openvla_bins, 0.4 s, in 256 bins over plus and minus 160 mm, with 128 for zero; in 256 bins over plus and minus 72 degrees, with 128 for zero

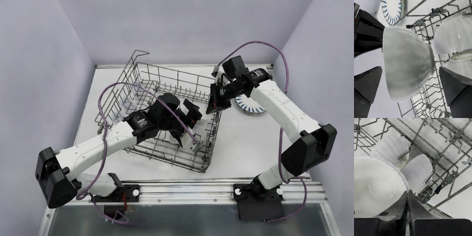R 131 -32 756, -52 24 82, 85 5 52, 3. L 59 2 711, 79 7 61, -40 81 43, 88. Camera 856, 0 -50 -87

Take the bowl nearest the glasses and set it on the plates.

174 105 131 133 141 133 0 105 134 112 109 121 112 255
